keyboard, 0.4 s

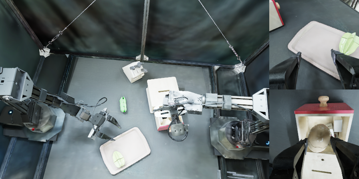R 186 805 245, 19 98 2, -97 19 -14, 39. L -72 864 167, 82 42 -39, -43 0 -90, 56. Camera 940, 2 91 42, 100 -2 0

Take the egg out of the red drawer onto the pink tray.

R> f2 x5 L> x1
